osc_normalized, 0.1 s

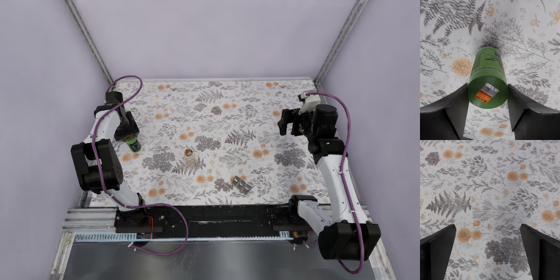R 307 -281 242, 87 19 -46, 19 -98 -4, 87. L 328 379 109, 33 17 -93, 45 -89 0, 49. Camera -196 25 966, 51 0 -86, -1 -100 -1

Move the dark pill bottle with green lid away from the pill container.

[0.000, 0.000, 0.000, 0.000, 0.000, 0.000, -1.00, 0.000, 0.000, 0.000, 0.000, 0.000, 0.000, 0.88]
